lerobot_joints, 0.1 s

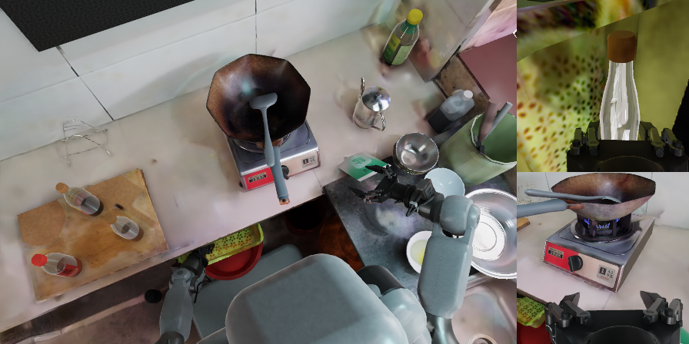R joints 83 -73 -87 115 4 -28 -79, 293 -445 206, 73 33 -59, 40 -92 -2, 89. L joints 51 -77 10 -39 -118 20 11, 448 24 -191, 62 -56 -55, 64 -5 77, 54. Camera 93 -4 1312, 30 -15 -94, -45 -90 0
{"right_j1.pos": 82.6, "right_j2.pos": -73.4, "right_j3.pos": -86.6, "right_j4.pos": 115.1, "right_j5.pos": 4.2, "right_j6.pos": -28.3, "right_j7.pos": -79.2, "right_grip.pos": 100, "left_j1.pos": 50.9, "left_j2.pos": -77.0, "left_j3.pos": 9.7, "left_j4.pos": -39.3, "left_j5.pos": -117.9, "left_j6.pos": 20.1, "left_j7.pos": 10.6, "left_grip.pos": 61}

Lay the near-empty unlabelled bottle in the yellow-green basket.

{"right_j1.pos": 82.6, "right_j2.pos": -73.4, "right_j3.pos": -86.6, "right_j4.pos": 115.1, "right_j5.pos": 4.2, "right_j6.pos": -28.3, "right_j7.pos": -79.2, "right_grip.pos": 100, "left_j1.pos": 50.8, "left_j2.pos": -77.0, "left_j3.pos": 9.9, "left_j4.pos": -39.1, "left_j5.pos": -117.8, "left_j6.pos": 20.4, "left_j7.pos": 10.6, "left_grip.pos": 78}
